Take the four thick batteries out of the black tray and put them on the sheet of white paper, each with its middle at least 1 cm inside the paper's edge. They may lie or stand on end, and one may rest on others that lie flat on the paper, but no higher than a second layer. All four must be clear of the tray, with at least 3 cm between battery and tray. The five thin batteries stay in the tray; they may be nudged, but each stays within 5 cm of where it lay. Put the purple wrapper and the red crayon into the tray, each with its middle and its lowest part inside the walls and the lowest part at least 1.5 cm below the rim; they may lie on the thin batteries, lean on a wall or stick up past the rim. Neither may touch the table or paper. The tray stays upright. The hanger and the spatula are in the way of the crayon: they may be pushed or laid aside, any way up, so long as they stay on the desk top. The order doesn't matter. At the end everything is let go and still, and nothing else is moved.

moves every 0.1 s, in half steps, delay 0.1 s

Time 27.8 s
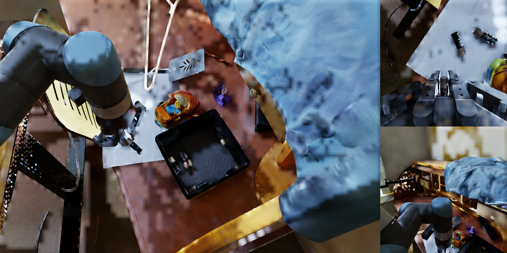C564 R461663321500600500568500574013

R481548505
R496534499
R496524501
R496512501
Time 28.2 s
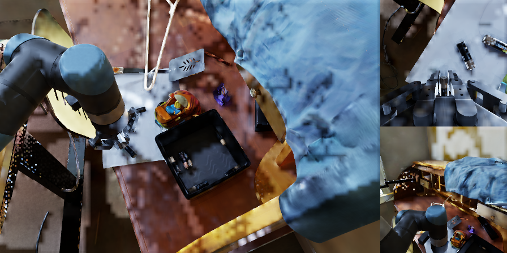C564 R457672323500600500571500571013

R498506501
hold
hold
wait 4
R498500501500500500514
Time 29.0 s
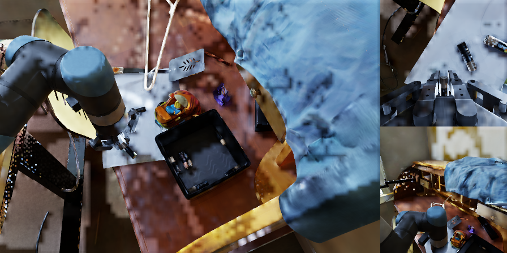C564 R456673323500600500571500571013

R498500501500500500512
R500498500500500500512
hold
R500484500
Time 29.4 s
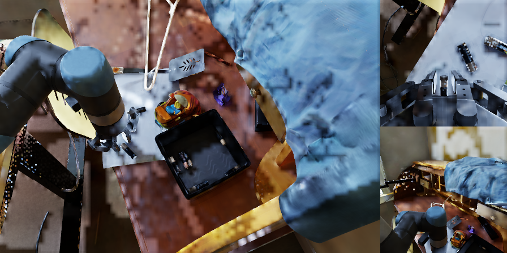C564 R456673323500600500571500571025

R500472500
R516450492499502498500
R535438485499506496500
R573434469497514490533
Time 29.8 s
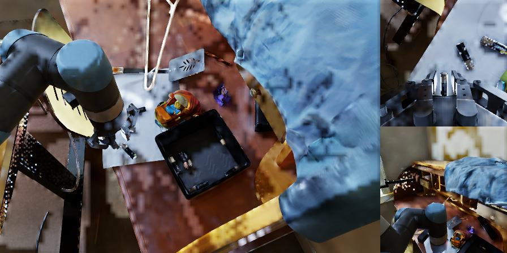C564 R457668323500600500571500570025

R597440458497518488533
R616450452498522486532
R617458451499522488519
R620470452501522487506
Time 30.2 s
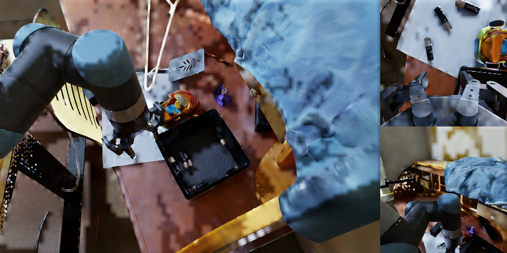C564 R474657315507600498579496561055

R622478452501522487500
R620488454501522487500
R618494453501522487500
R596508463499516490500
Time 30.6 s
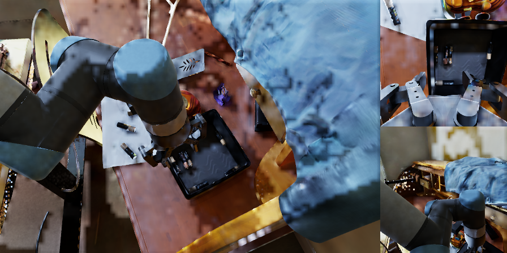C564 R494653307514599497585490551058

R574518473500512492500
R540528488501506496500
R521530494
R506520500
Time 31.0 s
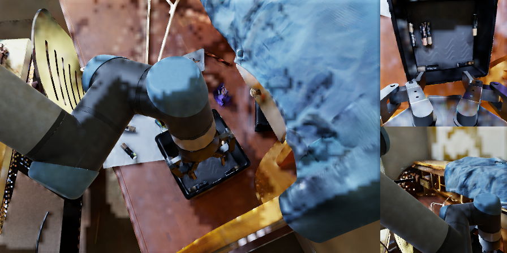C564 R508656302519598495589484543058

R502510499
hold
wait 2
R506520498
R510536497
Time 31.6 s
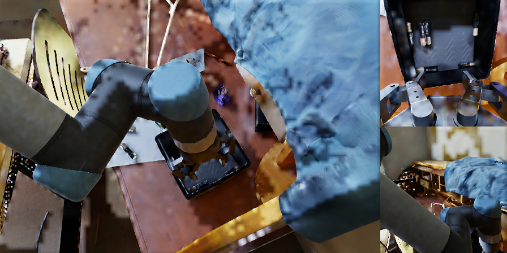C564 R509658302519598496589484543058

R514556496500502500500
R516562498
R514552498
R510534499
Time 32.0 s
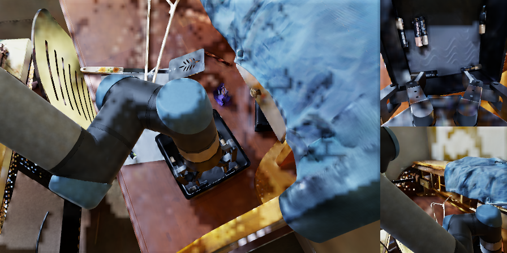C564 R511667301519598496589484542058

R504512501
R502504501
R510500508
R516502514
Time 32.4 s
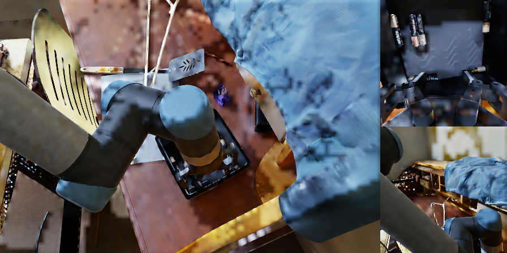C564 R512670301519598496589484542058

R524502523
R525502525
R529502525
R527504526
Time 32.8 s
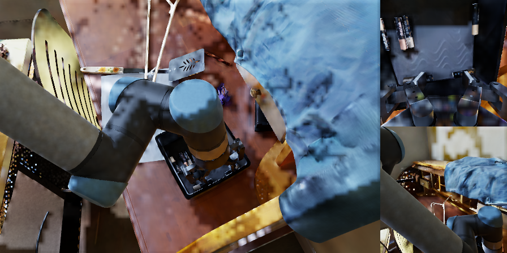C564 R515670303520598495589484542058

R520490522
R510478514
R494468502500496508500
R484464494501490512500
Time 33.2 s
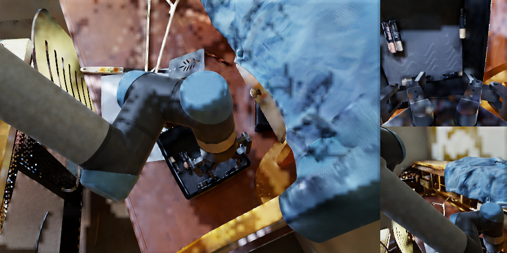C564 R519669306519598496589484542058

R464470480502482522500
R453478471503476528500
R458486472502480524500
R472486480502486516500
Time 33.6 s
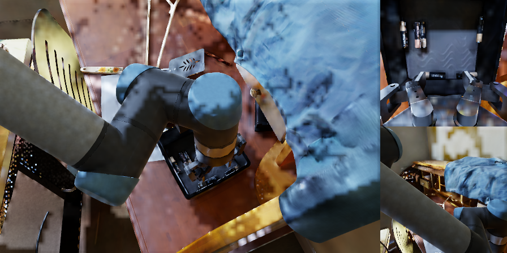C564 R512665304506600498586495550058

R489490490502494506500
R498490494
R503492497
R501492498
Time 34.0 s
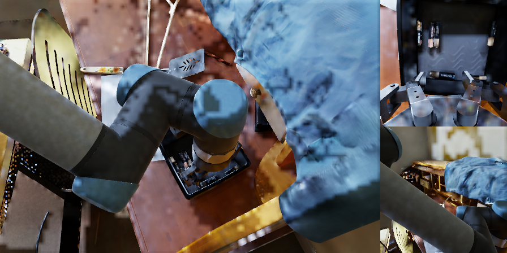C564 R509664301499600500583501556058

R501492498
R501492498
R502494499
hold
hold
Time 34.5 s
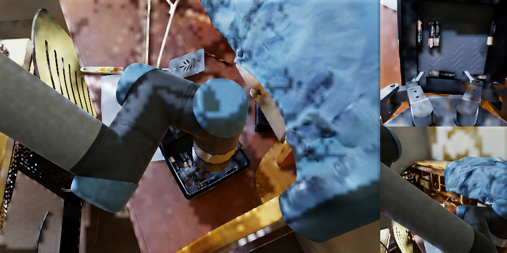C564 R509664301499600500583500556058

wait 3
R501510496500506500500
R500520494500512500500
R500542492500514500500
R498556494500512500500
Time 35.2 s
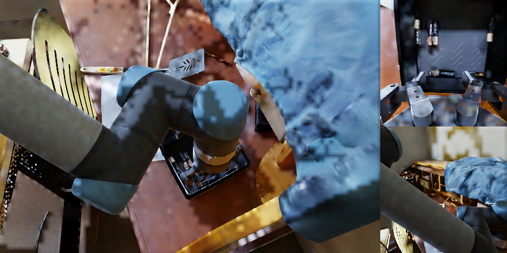C564 R509664301500600500585500553058

R497556497500506500500
R496542499
R494526500
R494518502
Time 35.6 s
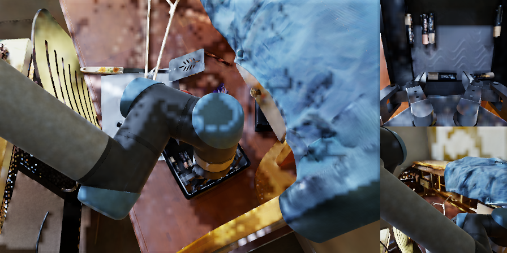C564 R510671300501600499587499549058

R494514502501502504460
R494512502501502504460
R494512502501500502460
R495512503501500502460
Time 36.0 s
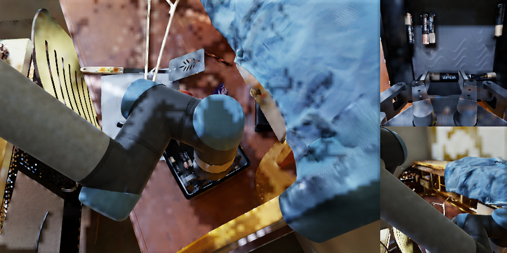C564 R510672299500600499588500548045

R500500500500500500460
R500500500500500500460
R500490500
R502496499
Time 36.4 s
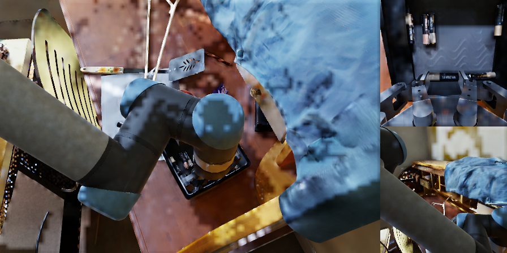C564 R510671299501600499588500548045

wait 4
R496500509
R494500518
R493502522502500501490
R495502520
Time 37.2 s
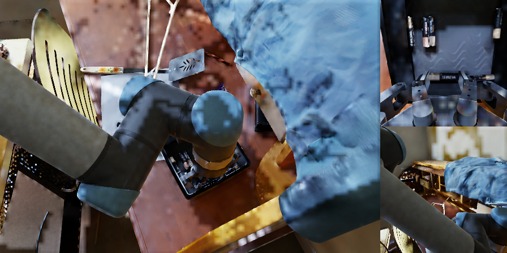C564 R509671300500600499588500548045

R495502514
R498502509
R501500504500500500514
R501500504500500500513
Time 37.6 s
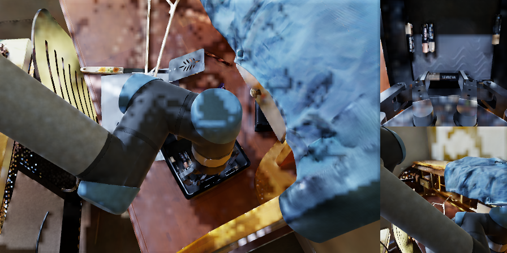C564 R508671302500600500588500548045

R501504504500500500513
R501510504500500500508
R501512502
R499512502
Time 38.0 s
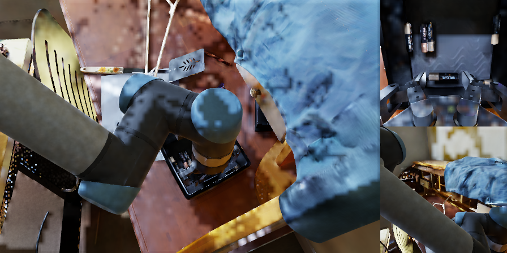C564 R509671302500600500588500548058

R499510502
R497510503
R497510503501500502460
R497508503501500502460
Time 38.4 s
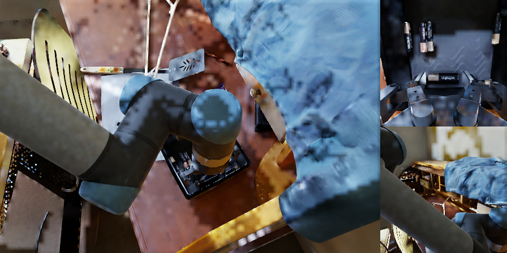C564 R509672302500600500588500548057

R499508502500500500460
R499508502500500500460
R499508502500500500460
R497508503501500502460
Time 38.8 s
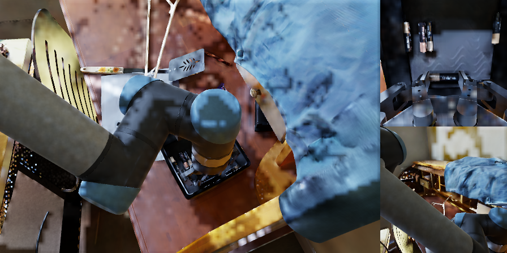C564 R509672302501600500588500548045

R497508503
R497506503
R497506503
R497508503
R497508503
R497506503
R497506503
R497508503
R497506503
R497492503
R497476503
R495454503
R495440505500504500490
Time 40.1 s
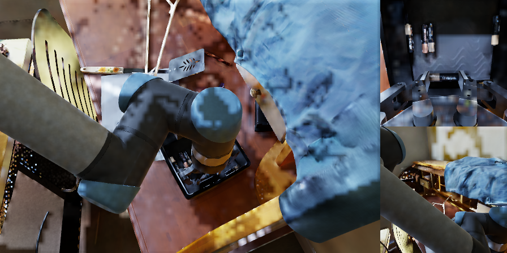C564 R508670303500600500588500548045

R474438521500524500490
R458446536499542498490
R437456551498558499490
R430464557498564499490
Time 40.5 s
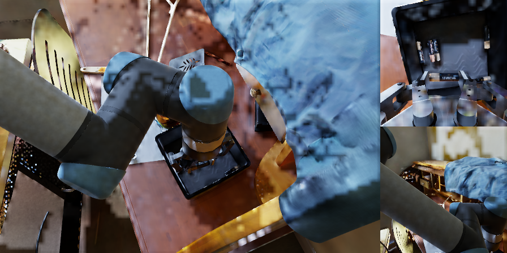C564 R502661307499600500595501532045

R423472561498570499490
R422476559499570496490
R422482559499570496490
R422486559499568498490
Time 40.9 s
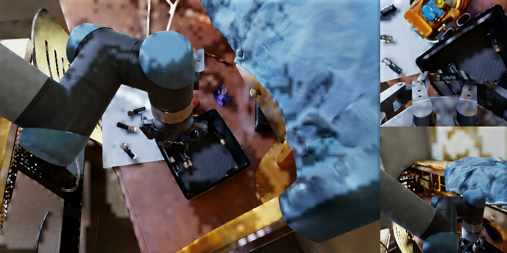C564 R490658317499600500600501494045

R423494561499570498490
R423500563499568498490
R423506563499570498490
R426510565499570498490
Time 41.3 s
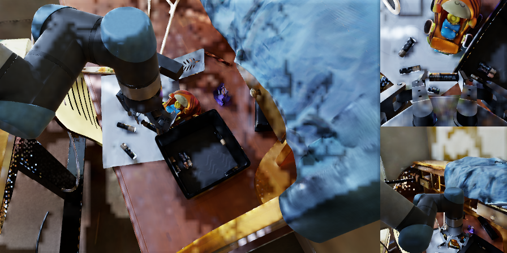C564 R474657329500600500585500447045

R428516564499570498490
R428520564499568498490
R430526564500568500490
R430530564500568500490
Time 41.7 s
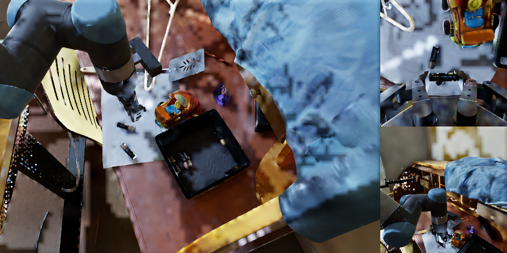C564 R460661341500600500553500416045

R444532554500556500490
R455532543499544498490
R477532524501524498490
R488536511501510498490
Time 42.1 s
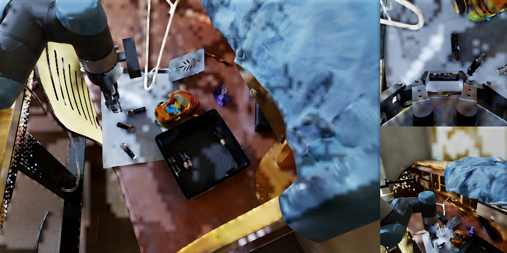C564 R450667349499600500524500403045

R499532502
R500526500
R500512500
R498506501
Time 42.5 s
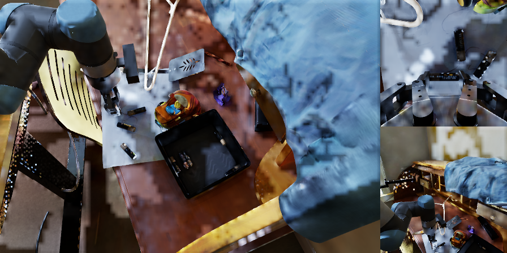C564 R449673351500600500520500402045

hold
hold
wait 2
R500498500500500500516
R500498500500500500516
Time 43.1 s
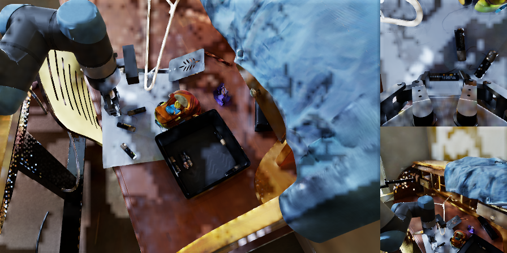C564 R449673351500600500520500402045

R500498500500500500516
R502496499500500500510
R502484499
R502470499
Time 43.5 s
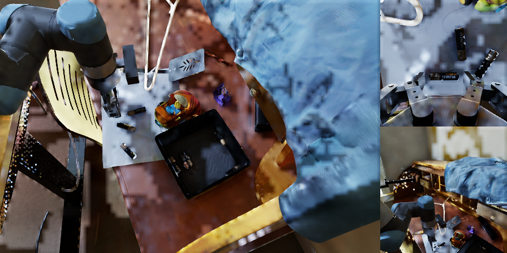C564 R449673351500600500520500402061

R500452515500504500500
R495444530500506500500
R487446569498514501484
R480454598498518501484
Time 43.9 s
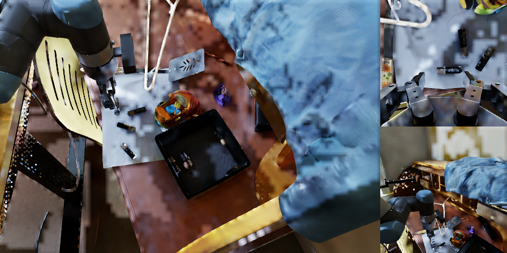C564 R448665355499600500517501402060

R477462618500524500485
R475466618499522498500
R481484596499518498500
R486498574499514498500
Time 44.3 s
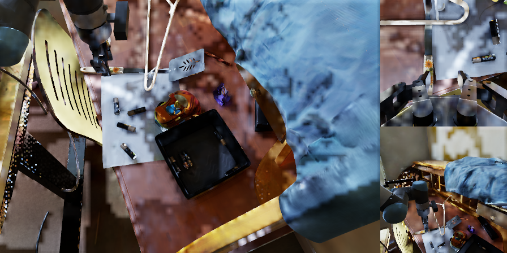C564 R444659373499600500505500400044

R496516534500508500500
R500524515
R502520501
R500510500
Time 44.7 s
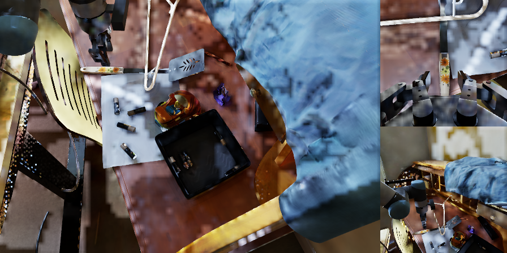C564 R442661382499600500499500400044

hold
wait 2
R499516498
R499528498
R499548498
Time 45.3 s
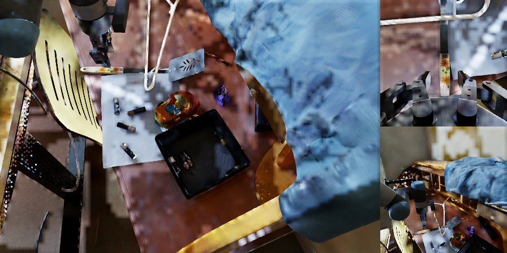C564 R442663382499600500499500400044

R499558498
R499552496
R499536496
R499516498
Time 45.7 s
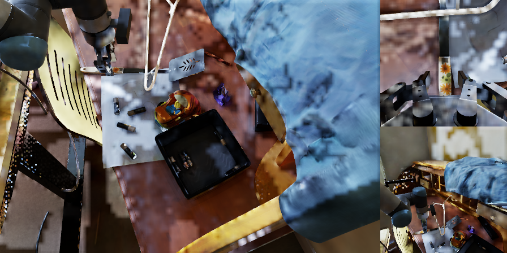C564 R442672382500600500499500400044

R499506498
R499500498500500500460
R499500498500500500460
R499500498500500500460
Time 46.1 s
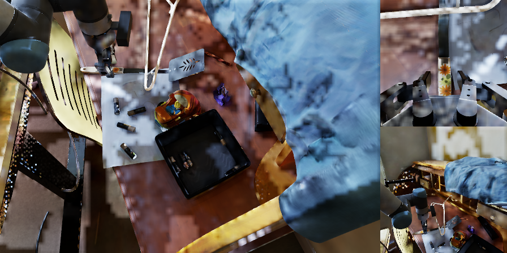C564 R442673382499600500499500400043

R499500498500500500473
R500500500500500500479
R500500500500500500479
R500494500500500500479
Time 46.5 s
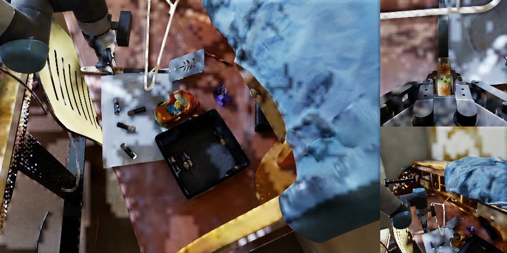C564 R442673381500600500499500400022

R500490500
R501488498500494500490
R502490493500488500490
R507492486500472500490
R509494479500458500490
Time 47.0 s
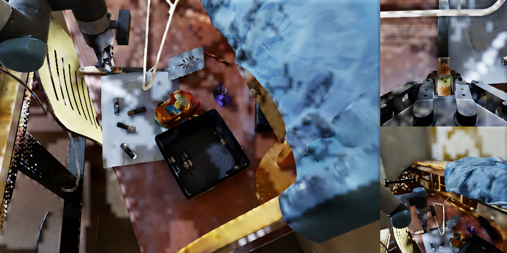C564 R441672381499600500505500400022

R509496473500446500490
R511496470501444498490
R513498470501442498490
R515498471501442498490
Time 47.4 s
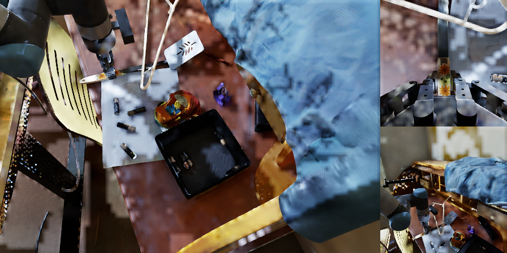C564 R443672376499600500537500407022

R516500475500444500490
R519502478500448500490
R515504486500462500490
R512506489500476500490
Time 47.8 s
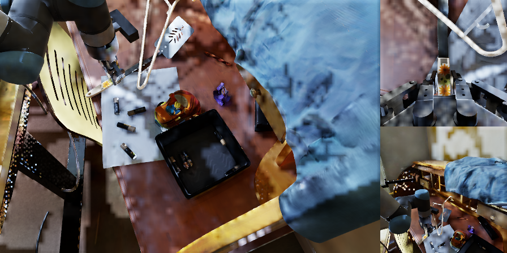C564 R445672372499600500566501425022

R507504494500490500490
R505502497
R504500499
R504500499
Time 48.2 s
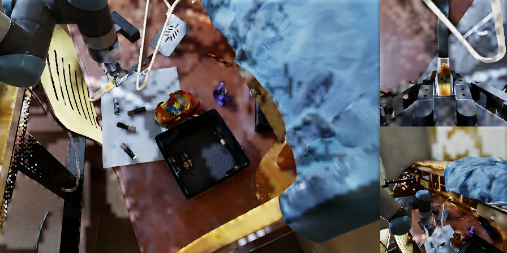C564 R446673371498600500572501430022

R504500499
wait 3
R502498499499500498521
R502498499500500500521
R500498500500500500521
